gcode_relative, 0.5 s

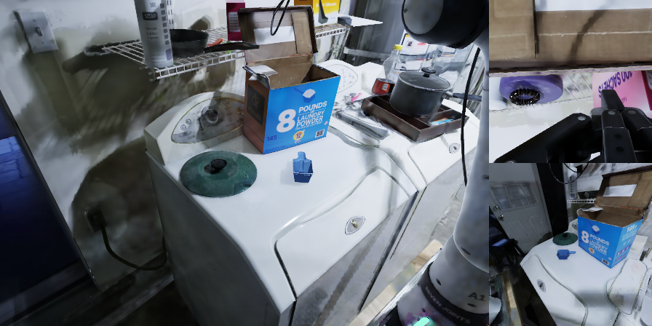R 790 -210 468, 69 -10 -72, 17 99 2, 0. Camera 6 527 563, 65 -49 -58, -60 -80 2

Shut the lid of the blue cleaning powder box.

G91 G1 X31.3 Y-3.3 Z-37.5 A0.0 B0.8 C0.3 S0.1
